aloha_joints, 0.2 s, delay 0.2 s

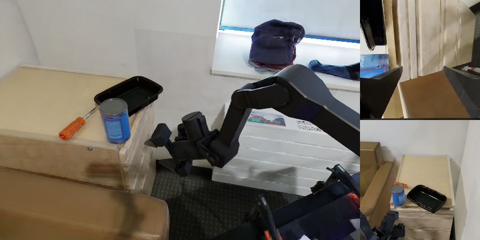R joints 21 169 85 52 -20 71, 500 258 -60, 62 61 -49, -27 -42 -86, 86. Camera 47 395 492, 68 -33 -66, -40 -92 5
[0.366, 2.943, 1.479, 0.908, -0.357, 1.247, 1.00]

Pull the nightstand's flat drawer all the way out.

[0.419, 3.047, 1.743, 0.795, -0.324, 1.294, 1.00]
